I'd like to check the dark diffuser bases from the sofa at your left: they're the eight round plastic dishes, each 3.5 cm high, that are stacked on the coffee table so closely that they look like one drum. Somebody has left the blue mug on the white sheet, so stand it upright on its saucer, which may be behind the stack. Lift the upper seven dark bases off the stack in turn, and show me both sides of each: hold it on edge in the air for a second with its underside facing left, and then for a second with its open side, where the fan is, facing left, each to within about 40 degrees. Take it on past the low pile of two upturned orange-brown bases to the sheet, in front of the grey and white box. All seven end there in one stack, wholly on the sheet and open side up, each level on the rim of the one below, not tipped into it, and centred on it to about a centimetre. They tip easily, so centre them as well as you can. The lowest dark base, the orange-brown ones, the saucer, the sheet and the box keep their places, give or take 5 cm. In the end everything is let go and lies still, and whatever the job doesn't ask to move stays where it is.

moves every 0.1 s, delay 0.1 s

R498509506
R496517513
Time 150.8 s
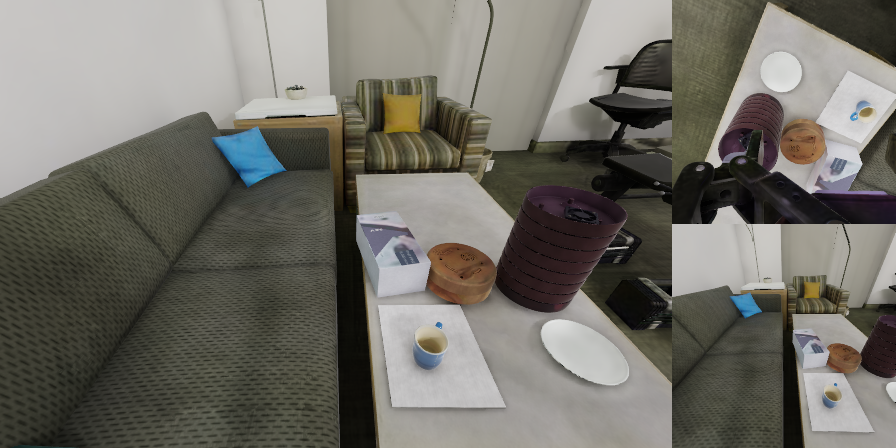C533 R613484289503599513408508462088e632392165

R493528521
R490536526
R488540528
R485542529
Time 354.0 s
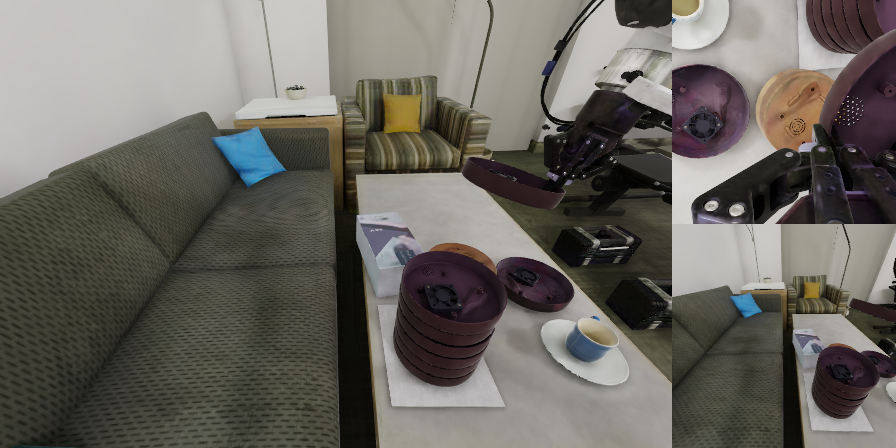C533 R596562364474596494404475509004e622424275

R502490494507501470497
R501489495507501471497
R499487495508500472497
R497487495508500472497
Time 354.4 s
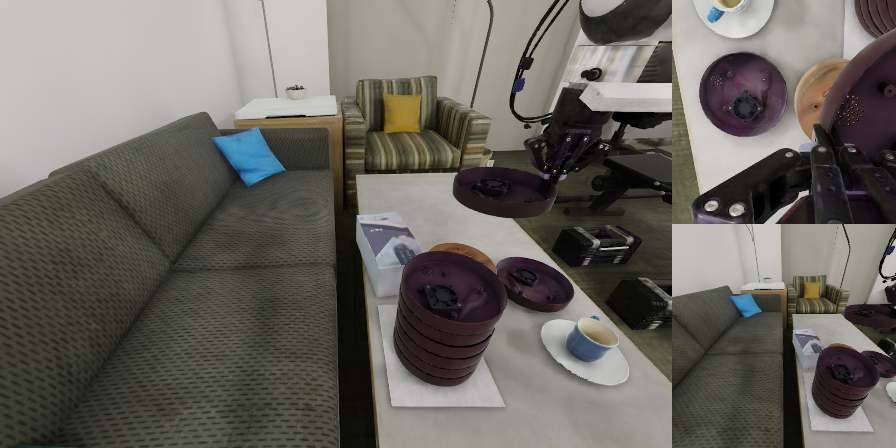C533 R594560364504600499400504509004e605422272

R496486494507500473497
R495486493506500473497
R495487494506500472497
R495488497506500472497
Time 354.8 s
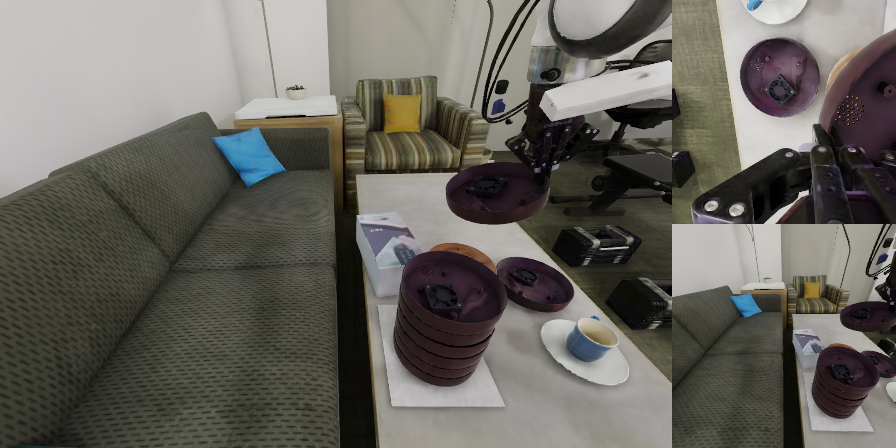C533 R590555363531595505405530511004e590422265

R493489500506500472497
R491490502506500471497
R490489503506500471497
R490488505506500471497
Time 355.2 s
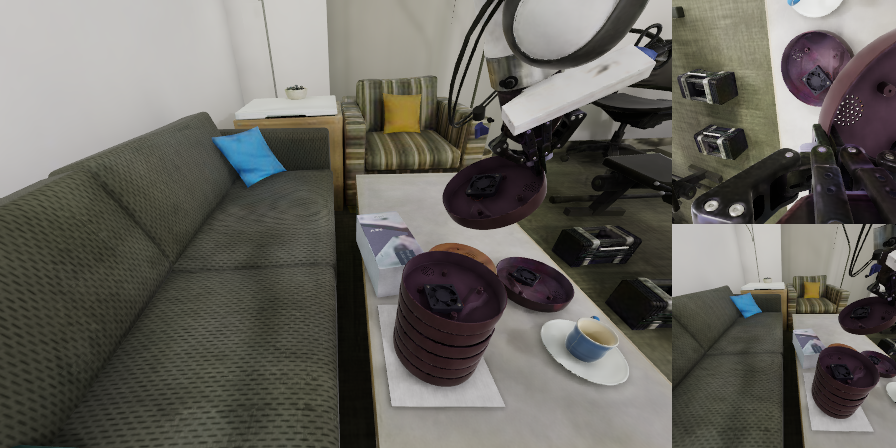C533 R585549361555583509417554514004e577426259

R489487506506500470497
R489487507506500470497
R488487508506500471497
R488487508506500472497
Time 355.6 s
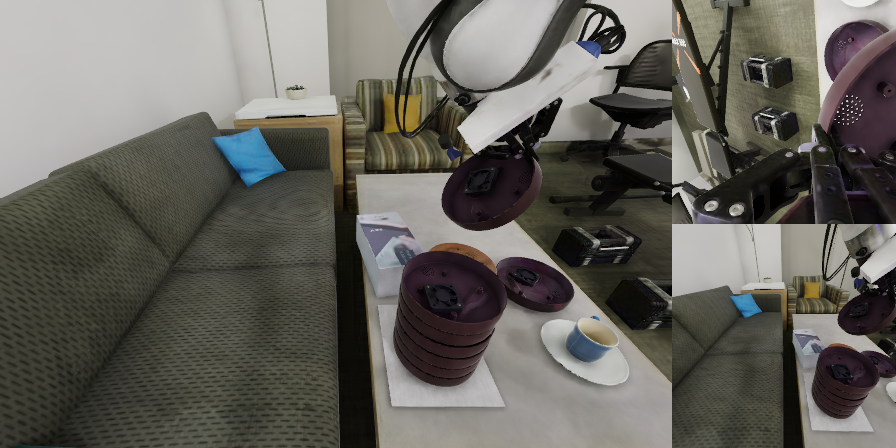C533 R579543359576565511435573519004e567436256

R495494510505499479497
R502500511503498487497
R509504511502498492497
R513504510500499495497
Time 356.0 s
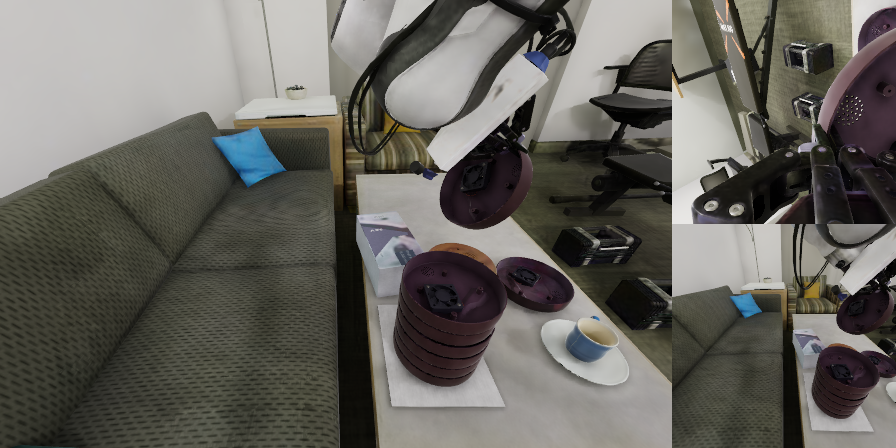C533 R575540360584552513446582522004e563445254

R513503508500499496497
R511503506
R509505505
R506505502
